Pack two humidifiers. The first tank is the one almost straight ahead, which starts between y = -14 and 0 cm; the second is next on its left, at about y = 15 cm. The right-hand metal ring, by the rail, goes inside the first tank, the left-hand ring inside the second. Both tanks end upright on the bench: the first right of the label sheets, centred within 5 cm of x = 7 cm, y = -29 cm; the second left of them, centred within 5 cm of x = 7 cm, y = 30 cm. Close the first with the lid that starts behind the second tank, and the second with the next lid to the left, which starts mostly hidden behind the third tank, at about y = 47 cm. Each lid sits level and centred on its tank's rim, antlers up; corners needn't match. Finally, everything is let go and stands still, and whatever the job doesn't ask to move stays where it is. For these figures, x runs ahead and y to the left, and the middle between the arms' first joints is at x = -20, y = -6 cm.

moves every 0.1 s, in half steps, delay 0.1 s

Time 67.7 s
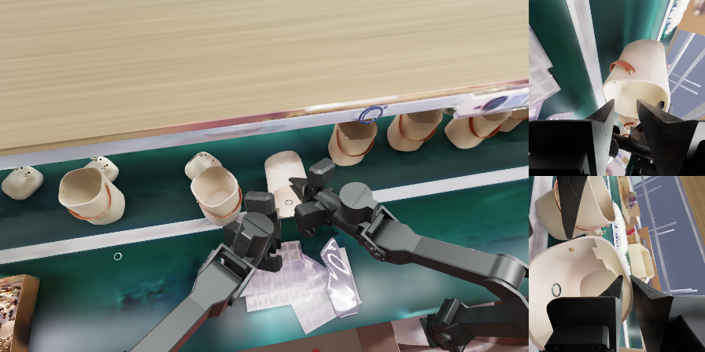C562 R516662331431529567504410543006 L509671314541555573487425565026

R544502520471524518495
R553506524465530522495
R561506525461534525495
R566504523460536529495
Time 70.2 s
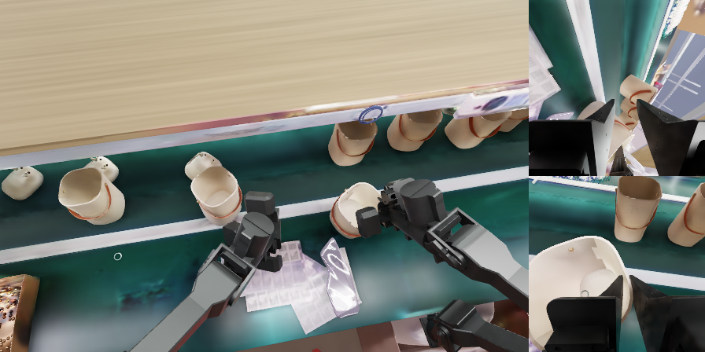C562 R572669321486571569597494525006 L509671314541555573487425565026

R552512459485532509495
R530508474491518505495
R511504489497508501495
R503502497
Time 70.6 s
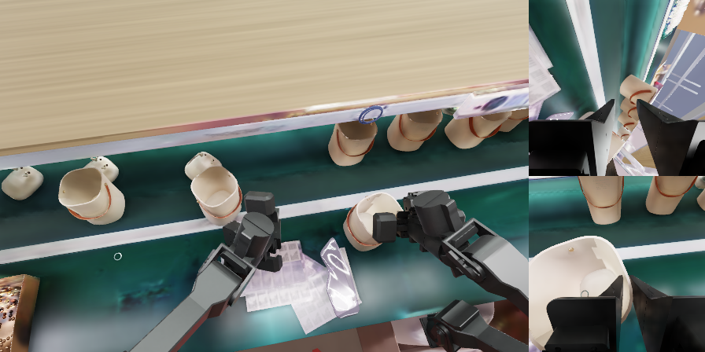C562 R581671314496576565600500506006 L509671314541555573487425565026

hold
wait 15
R500504500
R500508500
R498508499
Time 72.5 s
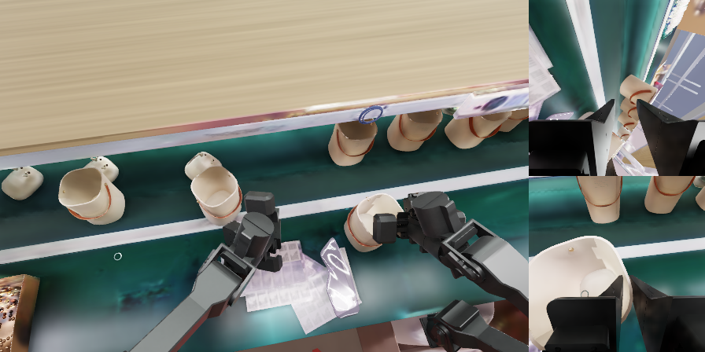C562 R582672313496576565600500506006 L509671314541555573487425565026

R498508499
R499508502
R499508502
R500508500
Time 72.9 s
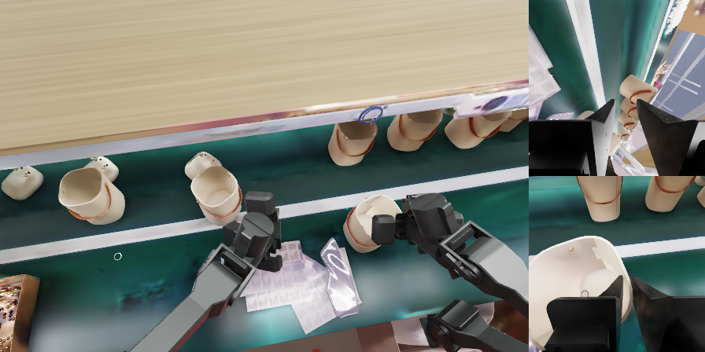C562 R581673314496576565600500506006 L509671314541555573487425565026

R500510500
R500506500
R500500500
hold
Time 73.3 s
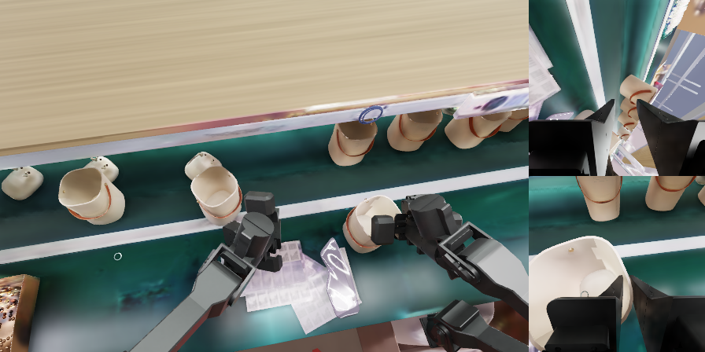C562 R582674314496576565600500505006 L509671314541555573487425565026

hold
hold
R499500502500500500535
R499498502500500500535
R500500500500500500529
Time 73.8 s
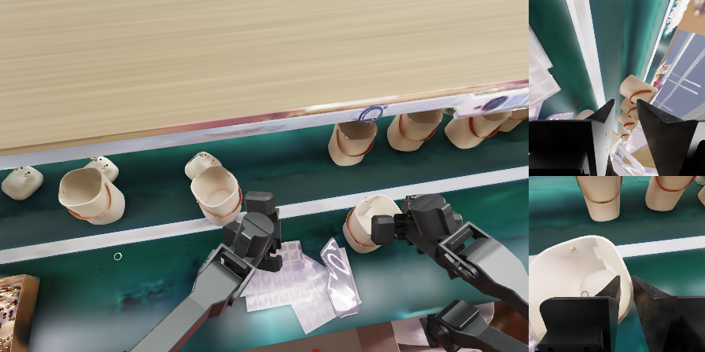C562 R581674314496576565600500505022 L509671314541555573487425565026

R501502498500500500507
hold
hold
hold
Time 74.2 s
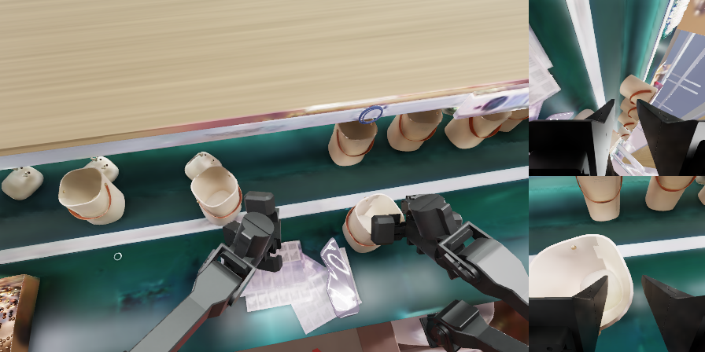C562 R581674314496576565600500505040 L509671314541555573487425565026

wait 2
R499482497
R500464494
R502442484500500500540
R504430476500500500540
R502454484502500501532
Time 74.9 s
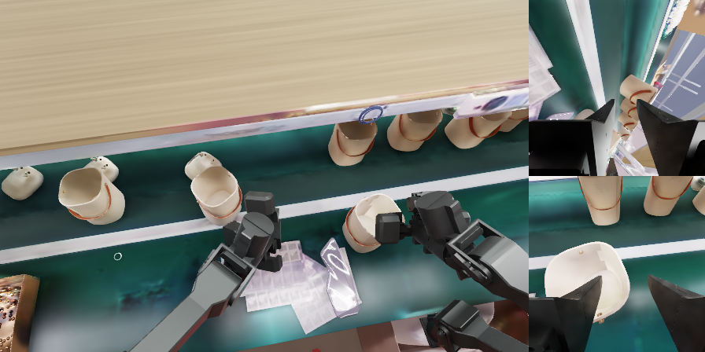C562 R582666312496576565600500506065 L509671314541555573487425565026

R500484494500500500510
hold
hold
hold
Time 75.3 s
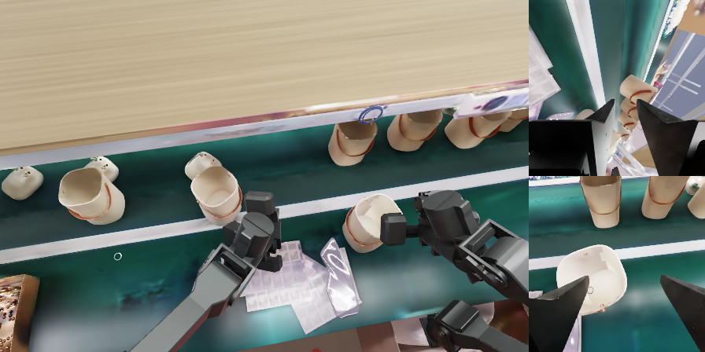C562 R582662310496576565600500506085 L509671314541555573487425565026

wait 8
L479498504500498506500
L429496509500494520500
L367494508500490537500
L330494492497488549500
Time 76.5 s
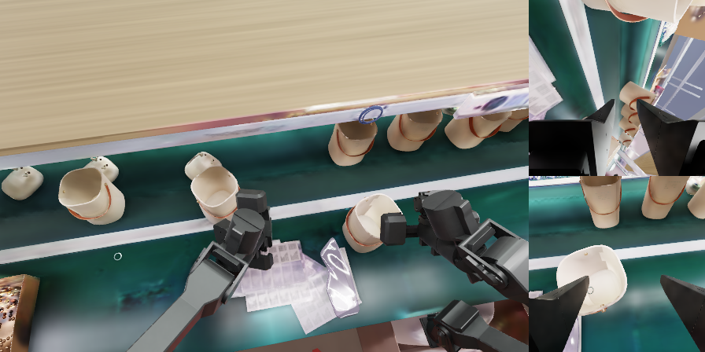C562 R582662310496576565600500506085 L500670315534559574491424564026

L326498471492488551500
L354500461489492541500
L407502468491494527500
L464502483495498511500
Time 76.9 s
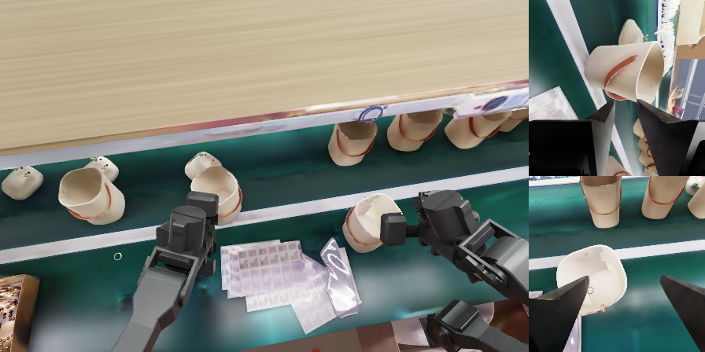C562 R582662310496576565600500506085 L467669309509570571511429569026

L495500496
hold
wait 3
L490504502498500504500
L466514510491496511500
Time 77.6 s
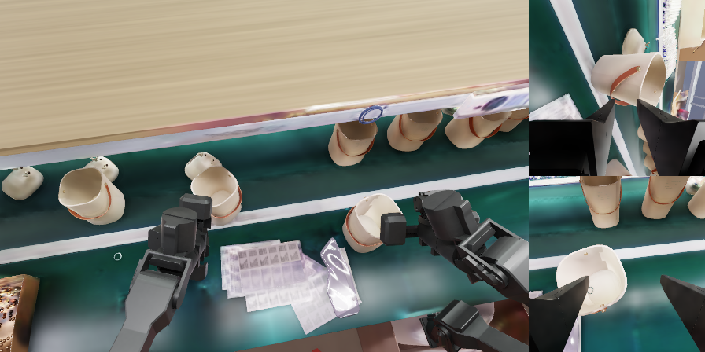C562 R582662310496576565600500506085 L466669309508570571512429569026

L434532518481494520500
L402546522469494528500
L375560515457494530500
L356570503450496527500
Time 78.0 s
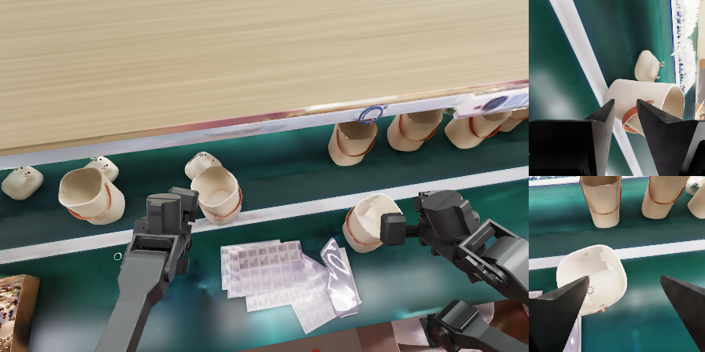C562 R582662310496576565600500506085 L451676312495581558518443580026

L348574487447498519500
L347578467445500512500
L356576451446502504500
L372570443452502495500
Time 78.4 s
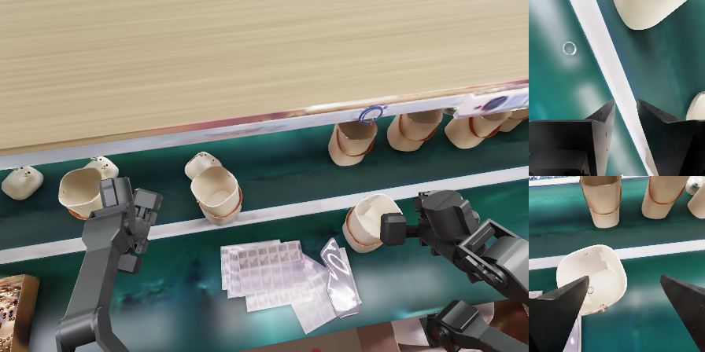C562 R582662310496576565600500506085 L421691308485596525522478595026

L398560443463504491500
L427546450472504490500
L457526467483502493500
L484510487493500497500
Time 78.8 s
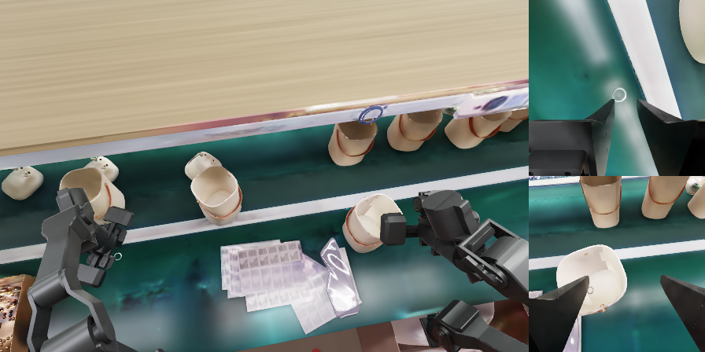C562 R582662310496576565600500506085 L403702297492600502524500597026

L496502498
hold
hold
hold
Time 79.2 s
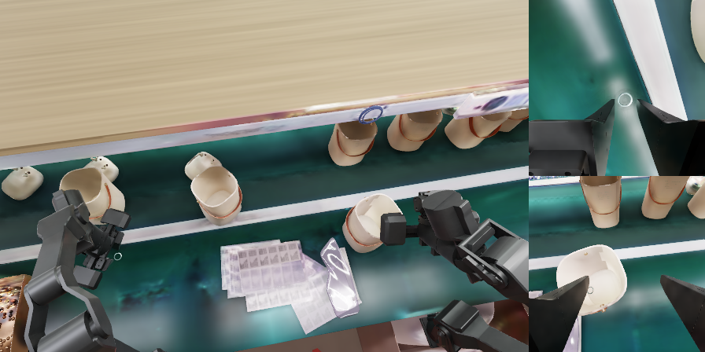C562 R582662310496576565600500506085 L402702296493600500524502597026

L503504499500500500516
L504508500500500500516
L504508502500500500507
L502508501
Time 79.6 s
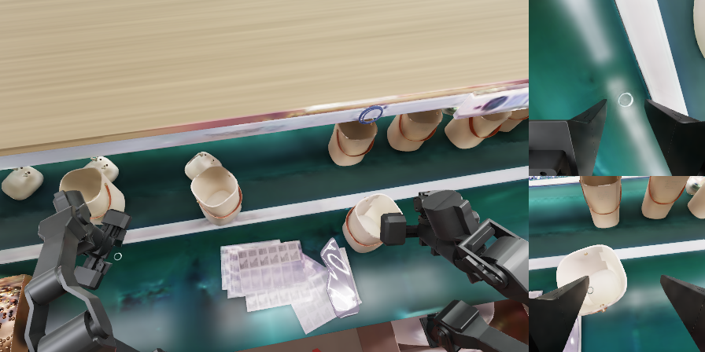C562 R582662310496576565600500506085 L402703296493600500524502597043

L500510500
L500510500
L500508500
L500508500
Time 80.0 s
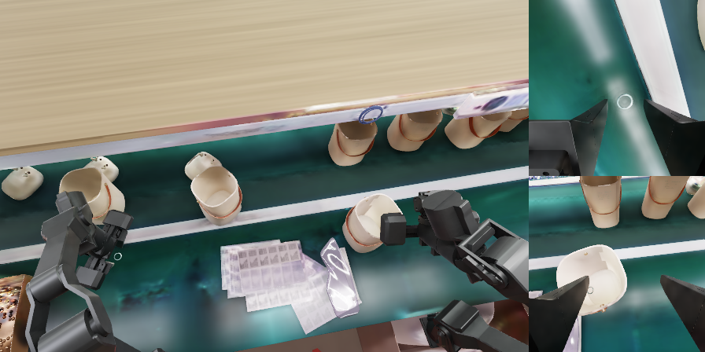C562 R582662310496576565600500506085 L402705297493600500524501597042

L500508500
L500506500
L500508500
L500508500
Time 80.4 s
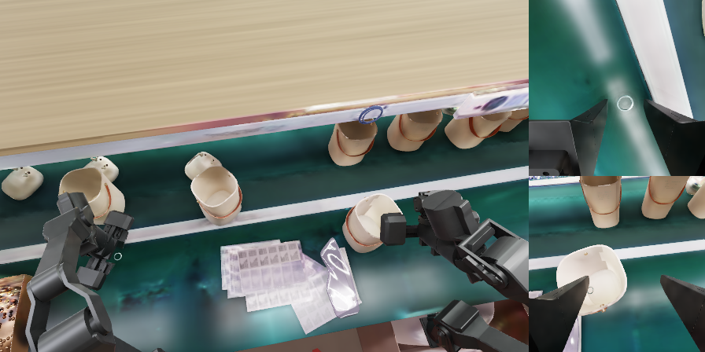C562 R582662310496576565600500506085 L402706297493600500524501597042

L501508498
L500500500
hold
hold
